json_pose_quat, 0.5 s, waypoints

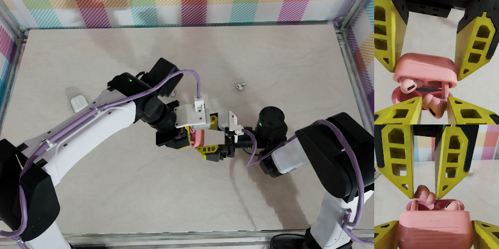R 286 -37 104, 8 99 -7, 100 -8 -1, 60. L 280 0 128, -7 -49 -87, -99 -4 11, 22. Camera -6 2 812, 42 -1 -91, -3 -100 -1
{"right": {"position": [0.286, -0.037, 0.104], "rotation": [0.464, -0.540, -0.495, -0.499], "gripper": 0.060}, "left": {"position": [0.280, 0.000, 0.128], "rotation": [0.211, 0.708, -0.658, 0.144], "gripper": 0.022}}

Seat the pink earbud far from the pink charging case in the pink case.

{"right": {"position": [0.286, -0.037, 0.105], "gripper": 0.020}, "left": {"position": [0.274, -0.001, 0.127], "rotation": [0.214, 0.706, -0.660, 0.137], "gripper": 0.015}}
